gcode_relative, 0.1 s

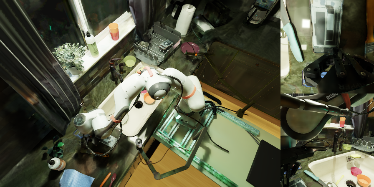R 598 -401 20, 0 0 -100, 97 22 0, 12. Camera 652 64 1182, -41 -32 -85, -62 79 0

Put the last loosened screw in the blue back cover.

G91 G1 X0.0 Y0.0 Z0.0 A0.0 B-0.2 C0.1 S0.5
